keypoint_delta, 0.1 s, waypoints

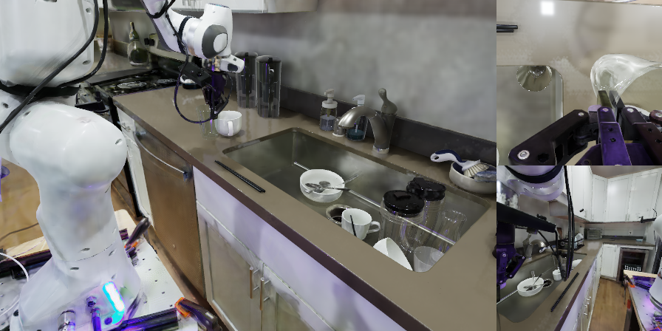R -124 342 1003, -12 98 14, -61 -18 77, 6. Camera 467, -1 48 88, 100 1 0

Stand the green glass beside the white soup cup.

R483525517496499505504501496
